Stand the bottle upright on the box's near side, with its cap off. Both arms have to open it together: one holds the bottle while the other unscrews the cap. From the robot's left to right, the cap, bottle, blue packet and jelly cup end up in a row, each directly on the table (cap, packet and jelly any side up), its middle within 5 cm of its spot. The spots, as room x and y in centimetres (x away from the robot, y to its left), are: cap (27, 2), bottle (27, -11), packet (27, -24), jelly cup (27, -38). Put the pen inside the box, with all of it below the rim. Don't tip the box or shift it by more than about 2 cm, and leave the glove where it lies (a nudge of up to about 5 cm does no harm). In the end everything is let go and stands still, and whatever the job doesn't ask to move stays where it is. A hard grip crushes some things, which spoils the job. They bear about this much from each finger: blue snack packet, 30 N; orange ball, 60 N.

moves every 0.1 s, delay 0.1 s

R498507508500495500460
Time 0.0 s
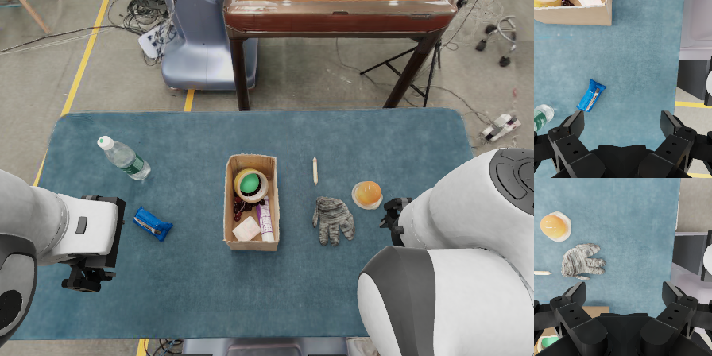C567 R553638273503600500501500400085e550553155 L429636276502600504499504400085e425555155

R497515516500490500460
R493530532500481500460
R490544545499473500464
R489555555498467500473
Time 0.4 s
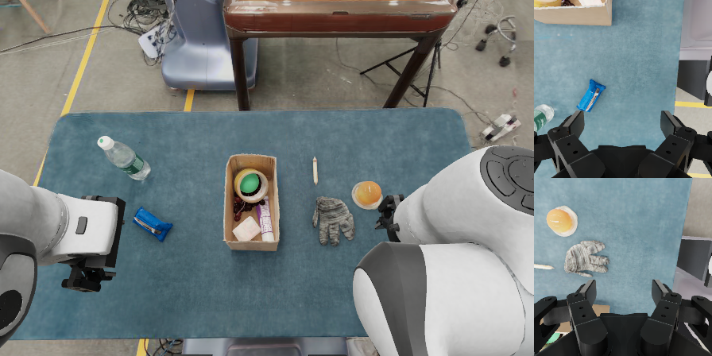C567 R552642279503600503515502401053e551551162 L429636276502600504499504400085e425555155

R489562561497464500482
R490563566496463500492
R491563569496462499500
R491563571497462499500
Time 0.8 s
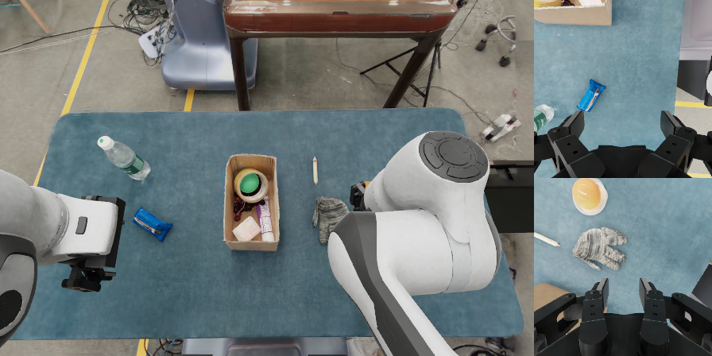C567 R547658294501600502548502413036e552547184 L429636276502600504499504400085e425555155

R491563571498461499500
R490564571498461499500
R489564571498461500500
R488564571498462500500
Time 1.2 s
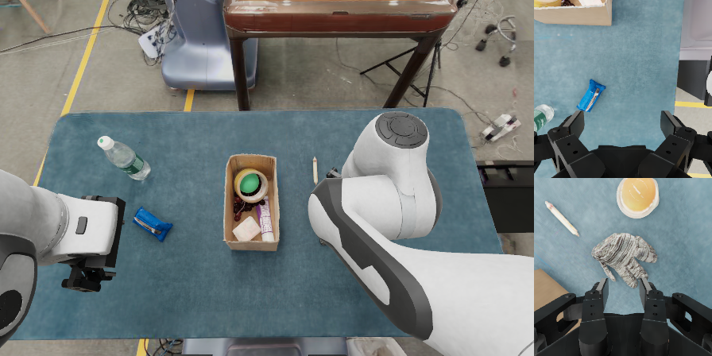C567 R544674312501600501578500438036e550549210 L429636276502600504499504400085e425555155

R487565571498462501500
R486563569499464501500
R484561567499465502500
R486554559499470502500
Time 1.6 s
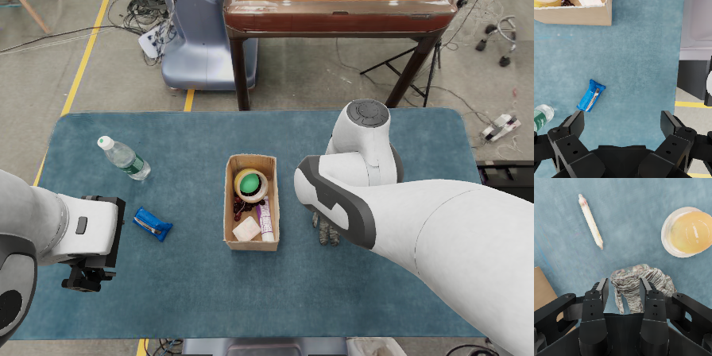C567 R540690329502600500595498470036e547559232 L429636276502600504499504400085e425555155

R489547552499474502500
R493536541500481502500
R496527532500486502500
R498517522500491501500
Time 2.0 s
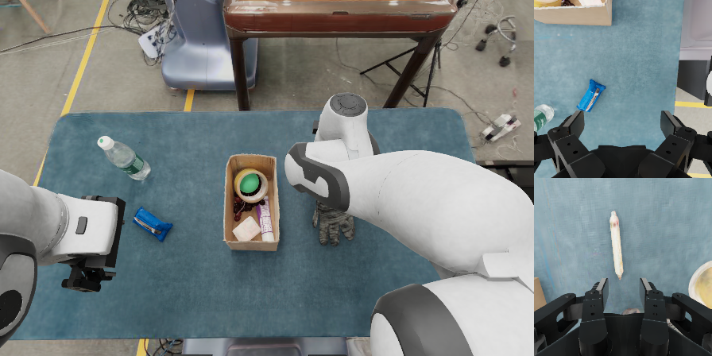C567 R537701340500600499600499491036e547568245 L429636276502600504499504400085e425555155

R499510514500494501500
R500506508500496500500
R500504505
R500504503
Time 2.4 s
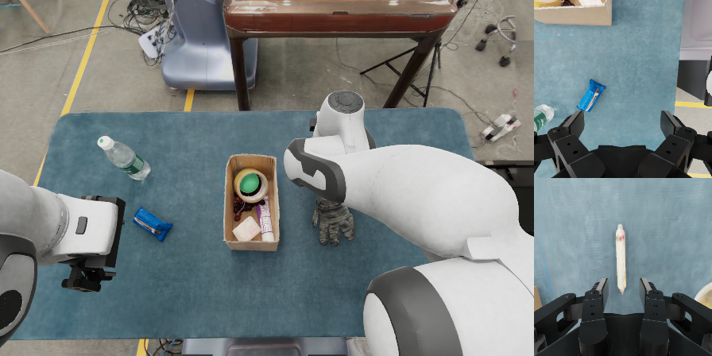C567 R537702343500600500600500494036e547571248 L429636276502600504499504400085e425555155

R500505502
R501505502
R501504501
R501502501
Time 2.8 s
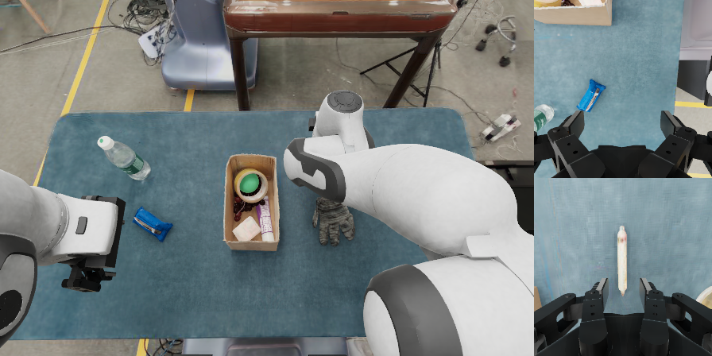C567 R537703344500600500600500496036e547572249 L429636276502600504499504400085e425555155

hold
hold
hold
hold
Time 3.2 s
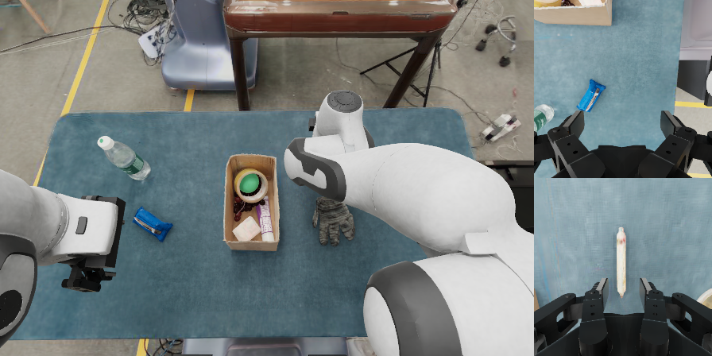C567 R537704344500600499600500496036e547573249 L429636276502600504499504400085e425555155

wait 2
R499505504
R498511509
R498516512
R498519514
R498520513
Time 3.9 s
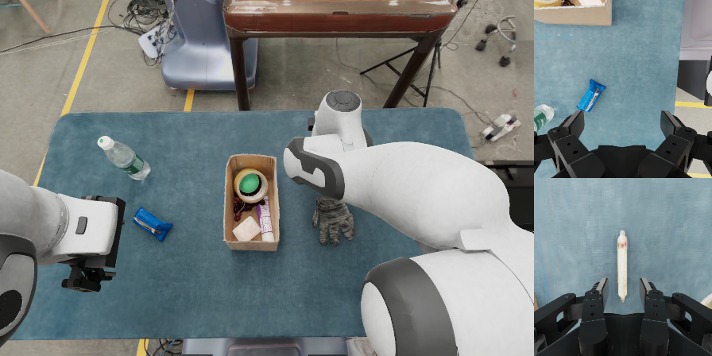C567 R537706346500600499600500497036e547574251 L429636276502600504499504400085e425555155

R498518512
R499514510
R499511509
R499507507
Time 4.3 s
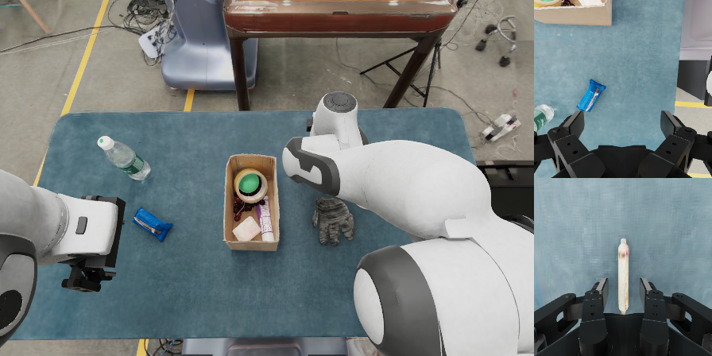C567 R537711348500600498600500497036e547578254 L429636276502600504499504400085e425555155

R499504505
R499502504
R499501504
R499501503501500500464
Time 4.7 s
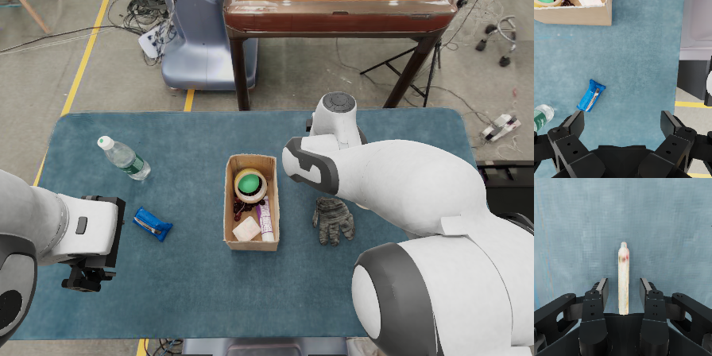C567 R537711348500600498600500497036e547579255 L429636276502600504499504400085e425555155

R499502503501500500464
R499502502501500500467
R499502502501500500477
R500501502501500500486
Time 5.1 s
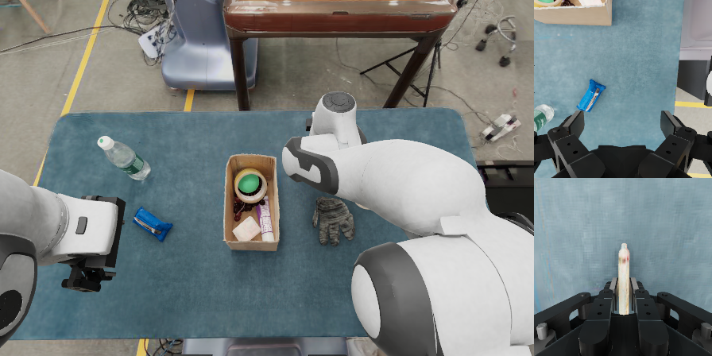C567 R536711349500600499600500497012e547579255 L429636276502600504499504400085e425555155

R500501502501500500488
R500501501501500500488
R500501501501500500488
hold
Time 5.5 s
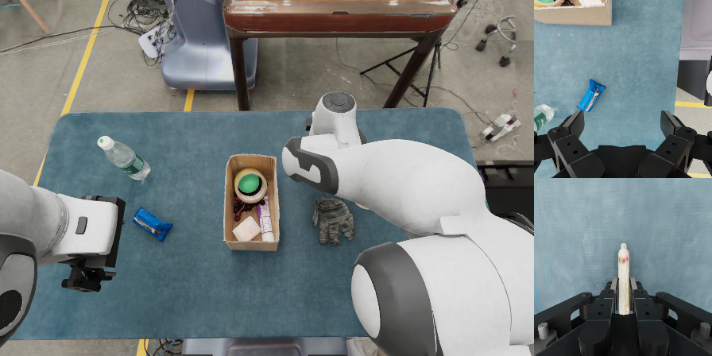C567 R536711349500600499600500497012e547579255 L429636276502600504499504400085e425555155

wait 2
R500502499
R500502499
R500502499
R500502499
R500502499
R500502499
R500501499
R500501499
R500501499
R500490498
R500478498
R494457491500508500490
R488436483500516500490
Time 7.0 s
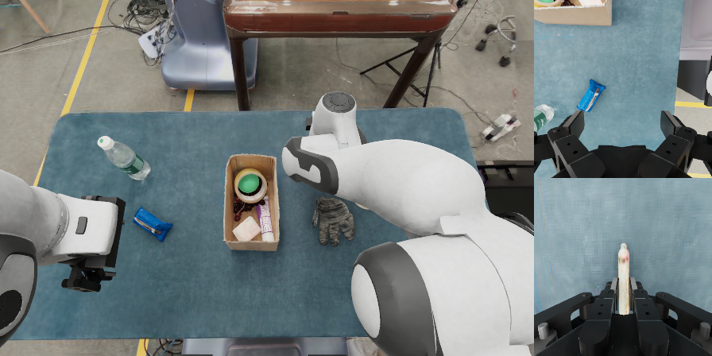C567 R536710350500600501600500496012e546577253 L429636276502600504499504400085e425555155

R479419469499523500490
R472410454498527500490
R467409443497531501490
R466412437497535501490
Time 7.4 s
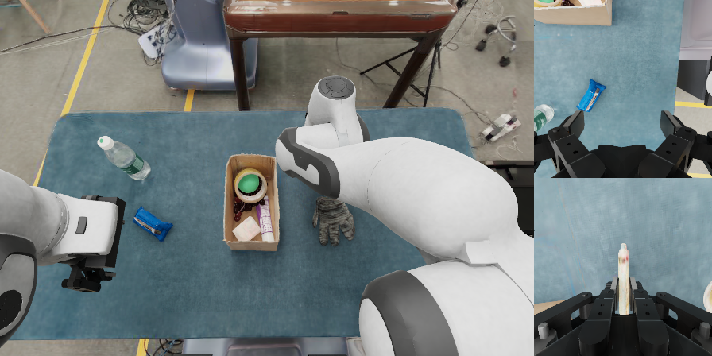C567 R529690346501600502596500473012e545567243 L429636276502600504499504400085e425555155

R463420433497539501490
R460427431498542502490
R452441429498544502490
R445453427498545502490
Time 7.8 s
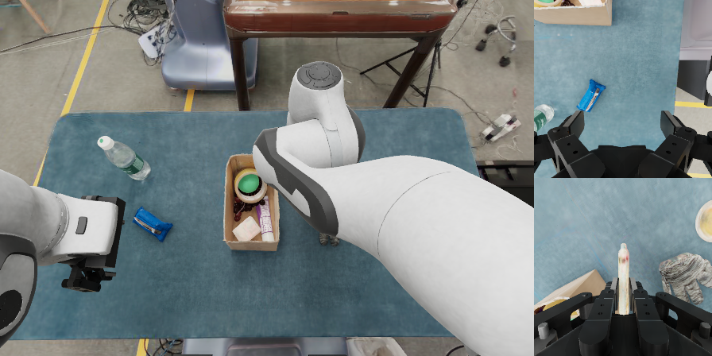C567 R516670332502600502579500439012e542556227 L429636276502600504499504400085e425555155

R441470429497544503490
R438484432497542503490
R446495441497536502490
R454501449497531502490
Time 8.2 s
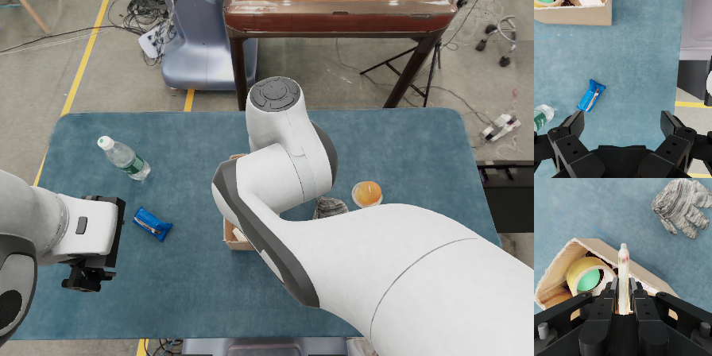C567 R497664315501600502548501412012e541551216 L429636276502600504499504400085e425555155

R468502462498523502490
R479501472499517502490
R490497482499511502490
R497494487499507502490
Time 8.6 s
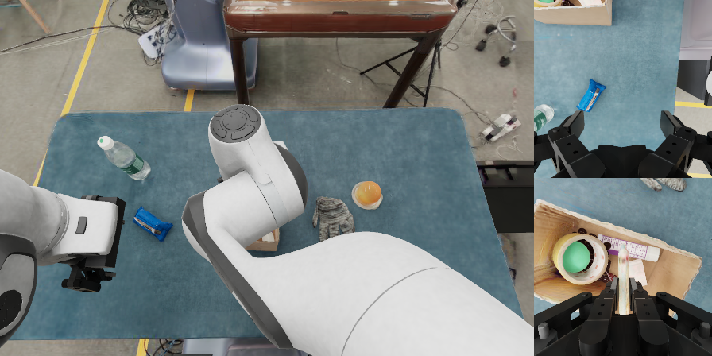C567 R488667307501600501532500405012e539551214 L429636276502600504499504400085e425555155

R500492490499505502490
R501492490499504502490
R501492490499503502490
R501492490499503502490
